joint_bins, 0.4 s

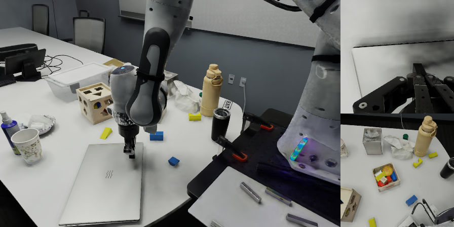R joints 24 52 1 -117 -7 169 -11, 489 237 34, 0 0 -100, -66 75 0, 1. Camera -13 594 599, 56 -64 -53, -75 -67 1

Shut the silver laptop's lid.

126 114 129 119 128 123 127 65
